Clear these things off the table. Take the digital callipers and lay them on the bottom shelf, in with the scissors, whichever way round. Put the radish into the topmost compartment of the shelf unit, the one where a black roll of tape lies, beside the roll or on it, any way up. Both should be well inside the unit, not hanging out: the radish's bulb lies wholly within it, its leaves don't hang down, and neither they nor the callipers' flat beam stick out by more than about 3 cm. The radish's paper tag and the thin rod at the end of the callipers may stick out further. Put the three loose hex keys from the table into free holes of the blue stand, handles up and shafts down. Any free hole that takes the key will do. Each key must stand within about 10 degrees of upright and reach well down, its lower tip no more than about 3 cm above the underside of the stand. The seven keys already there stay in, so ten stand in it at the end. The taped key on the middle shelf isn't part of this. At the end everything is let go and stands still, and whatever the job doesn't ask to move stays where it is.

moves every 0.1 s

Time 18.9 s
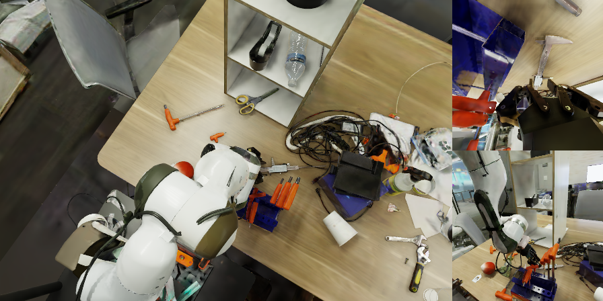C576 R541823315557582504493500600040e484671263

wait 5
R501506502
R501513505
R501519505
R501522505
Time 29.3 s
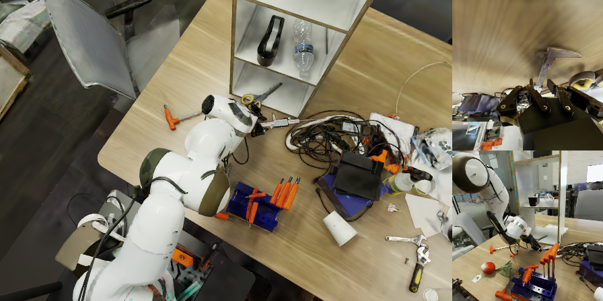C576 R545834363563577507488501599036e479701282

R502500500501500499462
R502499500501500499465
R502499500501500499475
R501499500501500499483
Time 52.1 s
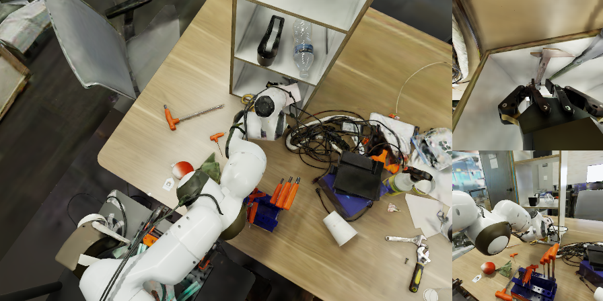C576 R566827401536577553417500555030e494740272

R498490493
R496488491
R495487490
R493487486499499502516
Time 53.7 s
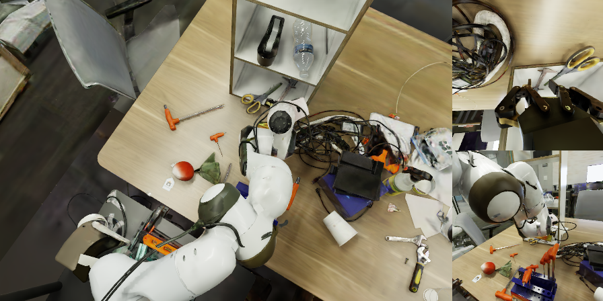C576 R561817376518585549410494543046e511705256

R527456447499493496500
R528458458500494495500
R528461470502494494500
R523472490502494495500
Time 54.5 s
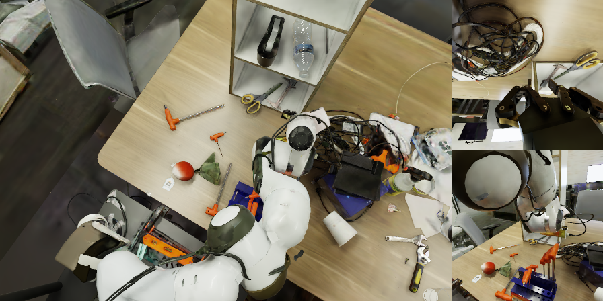C576 R573803362520584550407499538046e516695242

R508499511
R508499510
R508499509
R507500508
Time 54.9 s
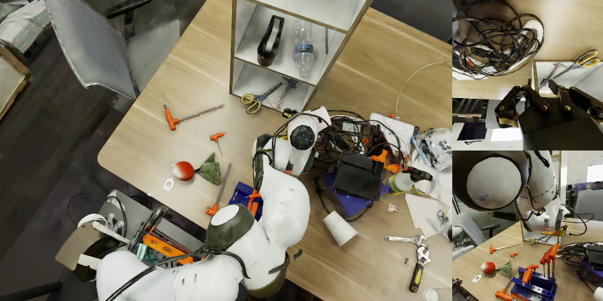C576 R574802363520584551407499537046e515695243

R506501506
R504502504
R502502501
hold
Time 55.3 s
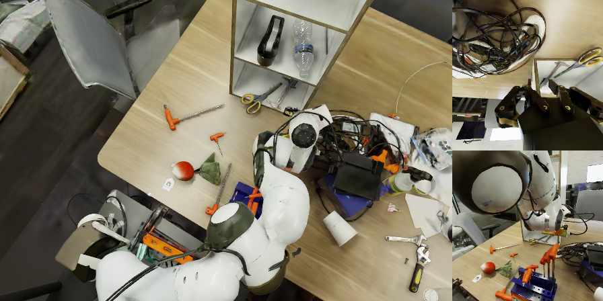C576 R575803365520584551407499536046e515697244

hold
R500499498
R500499498
R500499498
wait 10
R502499506
R505499513
R507499520
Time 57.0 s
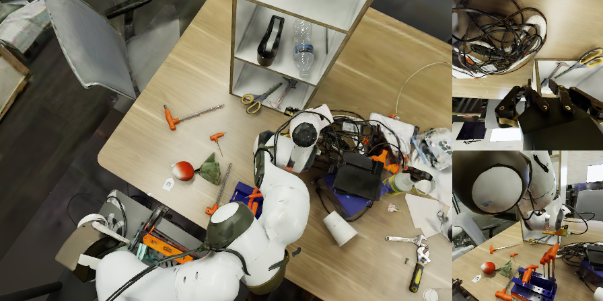C576 R576802365520584550407500537046e515697245

R508499526
R507502527
R507505527
R507507523
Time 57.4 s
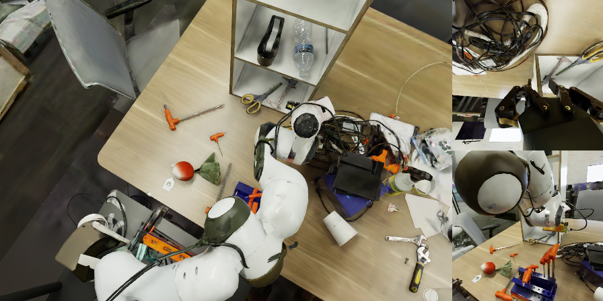C576 R578801370521585549407501537046e514699248

R507508520
R506508516
R505507512
R504506510502500501460
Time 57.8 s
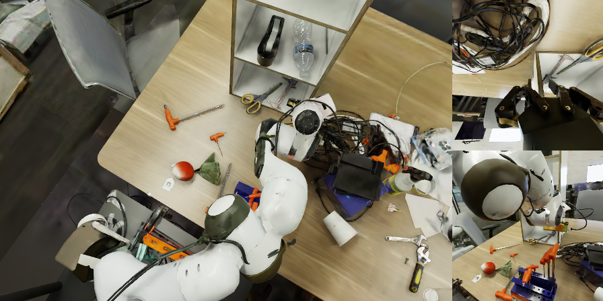C576 R579801372521585549407501537044e514702249

R503505509502500501460
R502505508502500501460
R501505508502500501467
R501506507501500501476
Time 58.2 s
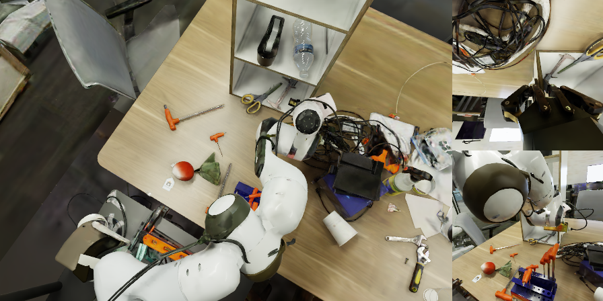C576 R579801373521584550407501537014e514703250

R500505505501500501485
R501504504501500501486e501508502
R501504504501500501486
R501504504
R501504504
R501504504
R501504504
R501504504
R501504504
R501504503
R500504503
R499504501
R497504499501502501490
R496504497
R494504495501503501490
R491504492501504501490
R489504489501506501490
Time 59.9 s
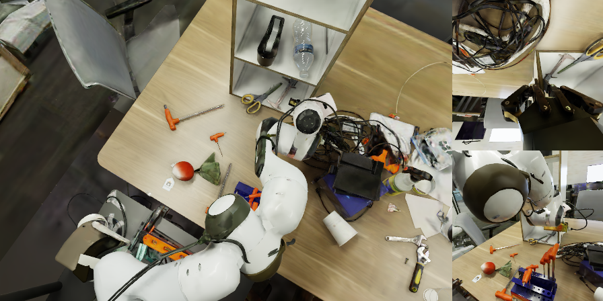C576 R579801373521584550407501537014e514702250

R486504487501507501490
R483504484501507501490
R480504481500507501490
R478504478499506502490
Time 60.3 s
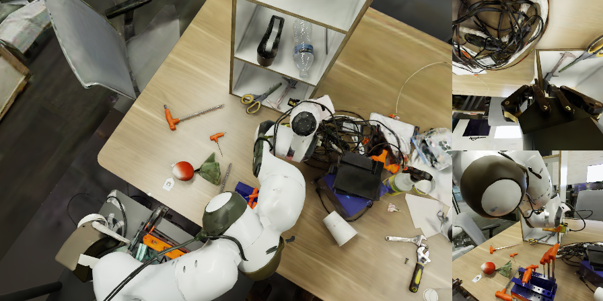C576 R579801373524583551409501541014e513701251

R476504476498507502490
R475504475498507502490
R475504475498507502490
R476504474498506502490
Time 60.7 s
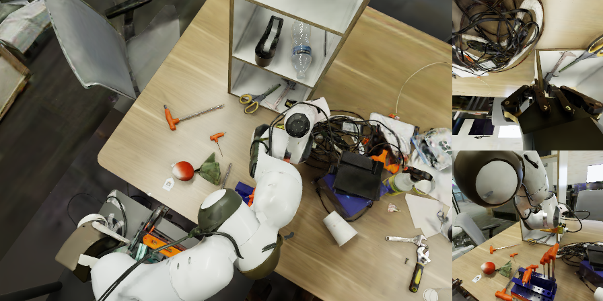C576 R576801371526583550411501545015e511697252

R478504476498505503490
R479504476498505503490
R479504476498505502490
R479504476498505502490
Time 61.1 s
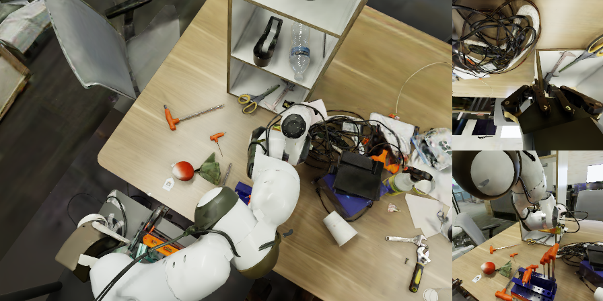C576 R574801370527583549412501547015e510694253

R479504475498505502490
R480504476498505502490
R481504477498504503490
R483504478498503503490
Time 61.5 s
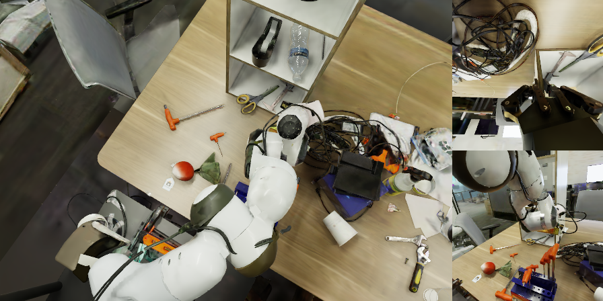C576 R573801369528583549413501549015e508692254

R484504479498503503490
R484504479498503502490
R485504479498503502490
R485504479498503502490
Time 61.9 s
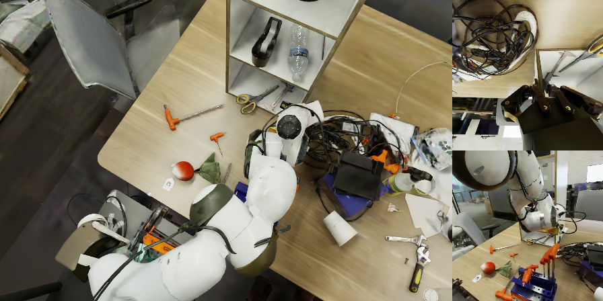C576 R573801368528583548413501549015e508692254

R485504480498502502490
R486504480498502502490
R486504480498502502490
R485504479498502502490
R483504477498503502490
R481504474499503502490
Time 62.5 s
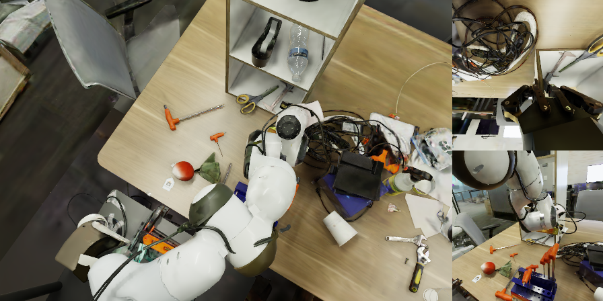C576 R572801368529583548413501550015e507691254

R479504471498503503490
R478504470498503503490
R478504468498503503490
R480504470498503502490
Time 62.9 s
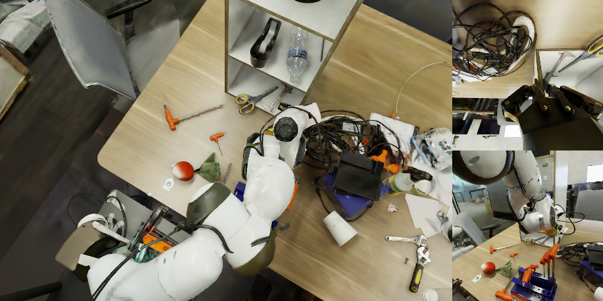C576 R571801367529582549414501551014e506689255

R480504469498503502490
R480504468498503502490
R481504469497502503490
R481504469497502503490
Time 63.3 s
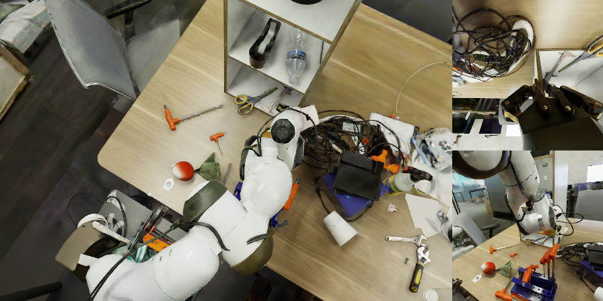C576 R569801365530582548414501552014e505688255

R481504469497502503490
R482504469497502502490
R483504470497502502490
R484504472497501502490
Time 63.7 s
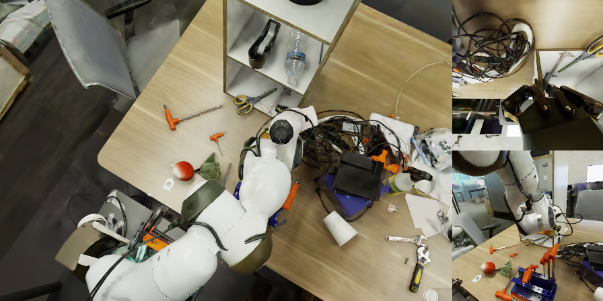C576 R569801365530582548415500552014e504687256

R485504473498501502490
R486504473498501502490
R486504473498501502490
R486504473497501502490
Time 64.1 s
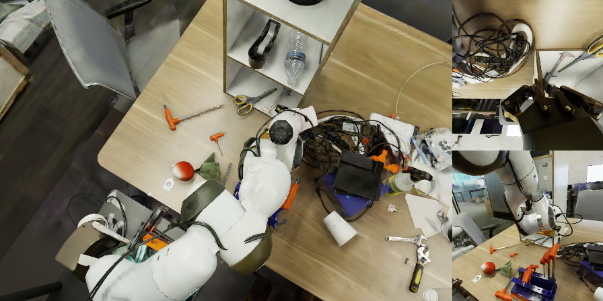C576 R568801364530582548415500552014e504687256

R486504473497501502490
R491502483499501501532
R497500492500500500532
R497500492500500500531
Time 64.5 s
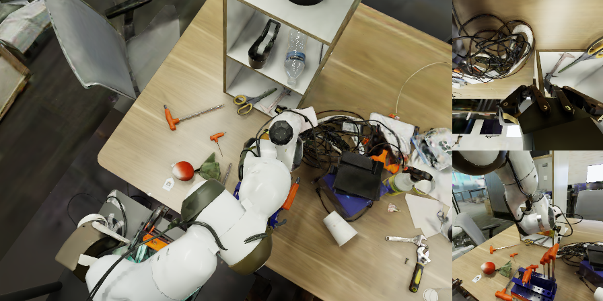C576 R568802364530583548415501552028e504687256

R497498494500500500522
R497498494500500500514
R497498494500500500505
R497498494
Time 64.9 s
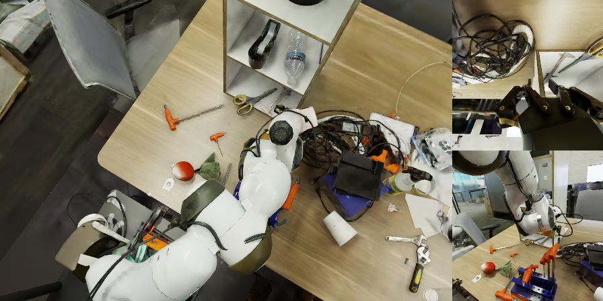C576 R568802364530583548415501552046e504687256

R497498494
R497498494
R498498494
R497498495
